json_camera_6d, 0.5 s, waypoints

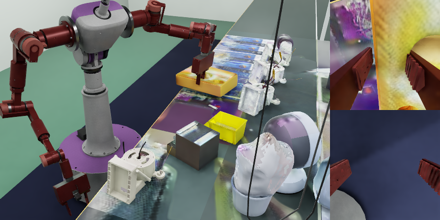R -432 491 1619, 21 94 26, -74 33 -58, 92. L 197 -163 1817, -8 84 54, 57 -40 71, 37. Base. Camera 849, 0 -87 -50
{"right": {"position": [-0.432, 0.491, 1.619], "rotation": [0.635, 0.070, -0.769, -0.743, 0.327, -0.584], "gripper": 0.092}, "left": {"position": [0.197, -0.163, 1.817], "rotation": [-0.816, -0.367, 0.447, 0.572, -0.404, 0.713], "gripper": 0.037}, "base": [0.000, 0.000, 0.000]}

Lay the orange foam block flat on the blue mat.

{"right": {"position": [-0.432, 0.491, 1.619], "rotation": [0.635, 0.070, -0.769, -0.743, 0.327, -0.584], "gripper": 0.092}, "left": {"position": [0.283, -0.202, 1.889], "rotation": [-0.924, -0.265, 0.277, 0.373, -0.458, 0.807], "gripper": 0.000}, "base": [0.000, 0.000, 0.000]}
